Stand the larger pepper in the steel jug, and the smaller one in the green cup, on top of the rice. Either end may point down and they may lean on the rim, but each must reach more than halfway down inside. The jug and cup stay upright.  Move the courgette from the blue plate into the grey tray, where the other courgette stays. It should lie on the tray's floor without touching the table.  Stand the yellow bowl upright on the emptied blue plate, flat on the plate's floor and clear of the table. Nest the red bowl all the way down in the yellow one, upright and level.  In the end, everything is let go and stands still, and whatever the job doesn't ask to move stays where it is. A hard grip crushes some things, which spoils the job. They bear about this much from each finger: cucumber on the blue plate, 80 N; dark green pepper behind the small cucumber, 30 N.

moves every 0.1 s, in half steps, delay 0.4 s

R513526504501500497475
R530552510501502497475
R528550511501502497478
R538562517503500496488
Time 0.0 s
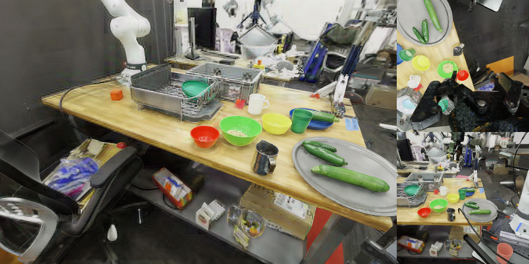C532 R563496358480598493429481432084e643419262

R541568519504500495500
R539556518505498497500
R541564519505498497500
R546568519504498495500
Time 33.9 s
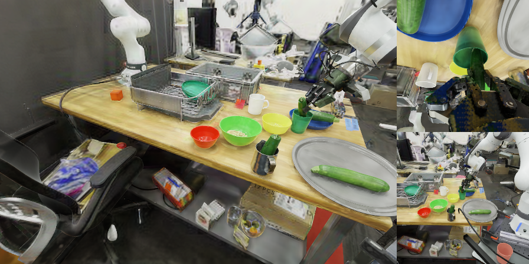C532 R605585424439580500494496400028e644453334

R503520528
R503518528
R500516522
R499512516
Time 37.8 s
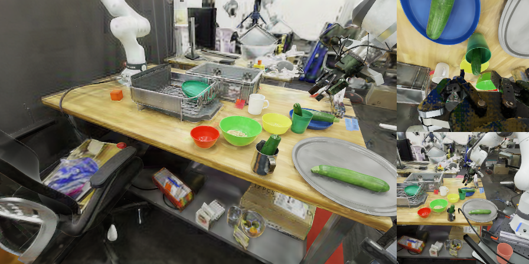C532 R616573430445584505488498401059e644448330

R560524577491530460500
R559550580492530462500
R553572578493528463500
R538574566493520472500
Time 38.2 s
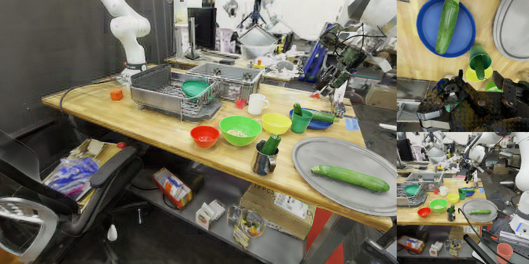C532 R623570433463593504474494404062e639446329

R527580558494514476500
R522574552497512481500
R519568546496510484500
R517560543497508486500
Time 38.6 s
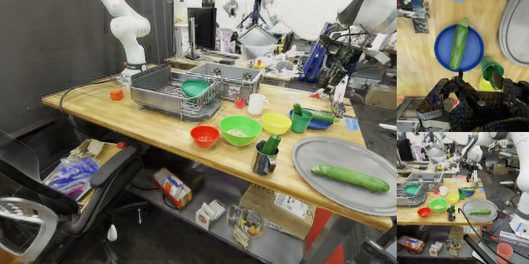C532 R631573440482598504459496409062e633450332

R515550537499506489500
R509544531498504492500
R507540528498504492500
R506538526498502492500
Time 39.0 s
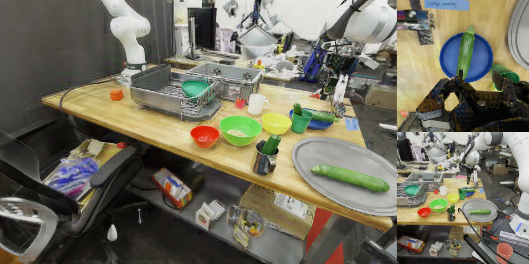C532 R635581444492600502452498412062e630457337

R506538524498502492500
R505540522497502495500
R506538520497502495500
R505532518
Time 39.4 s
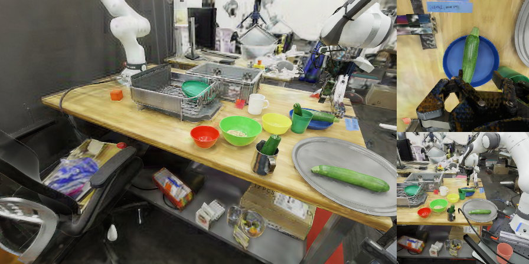C532 R636585446497600501449499414062e629462340

R503528514
R500522513
R500520513
R499520512
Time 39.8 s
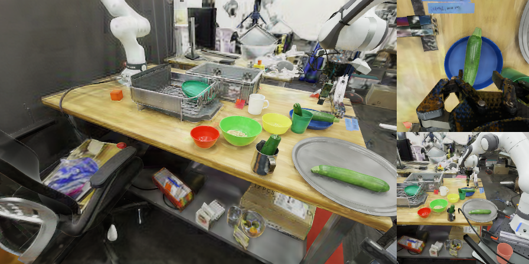C532 R637587447499600501448500415062e628464341

R499520512
R500520509
R499514507
R501508506
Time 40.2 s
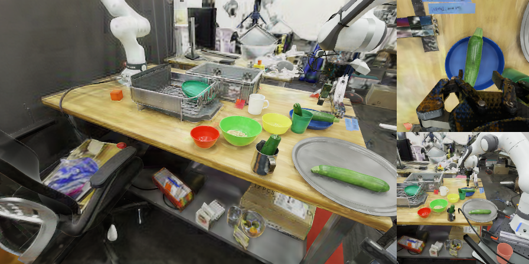C532 R637588448499600501447501415062e628466342

hold
R500496500
R499494498
R500494496
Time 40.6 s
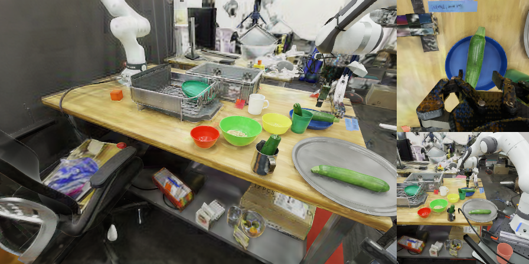C532 R637591449500600500448500415062e627468343

R500496496
R500496496
R500496496
R500496496
